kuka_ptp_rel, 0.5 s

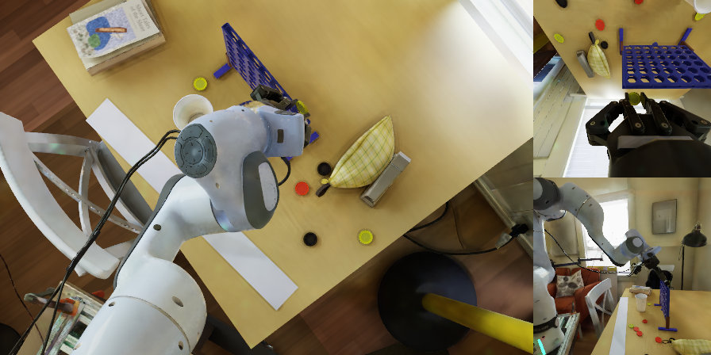R joints 4 3 -4 -131 -44 162 61, 636 -2 279, 53 -21 -82, 37 93 0, 31. Camera 400 -70 1266, 10 6 -99, 49 -87 0

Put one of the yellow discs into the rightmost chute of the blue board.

PTP_REL {A1 -0.17, A2 0.93, A3 -0.19, A4 -0.40, A5 -2.56, A6 1.14, A7 2.47}
GRIP(17.3)
